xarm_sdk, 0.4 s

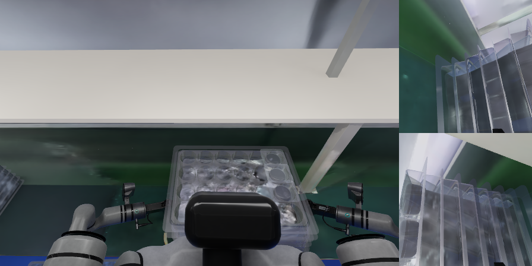R 275 -325 96, 44 77 -47, -6 -49 -87, 0. L 278 121 91, 32 -89 -32, -9 -36 93, 0. Camera -51 31 838, 69 1 -72, 1 -100 -1
right.set_servo_cartesian([274.7, -325.1, 96.2, -118.2, -9.8, -24.7])
right.set_gripper_position(0)
left.set_servo_cartesian([278.3, 121.2, 91.4, 108.8, -11.3, 16.2])
left.set_gripper_position(0)

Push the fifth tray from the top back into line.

right.set_servo_cartesian([273.8, -326.5, 96.4, -117.7, -9.9, -24.3])
left.set_servo_cartesian([278.1, 125.0, 89.6, 108.7, -11.4, 16.2])
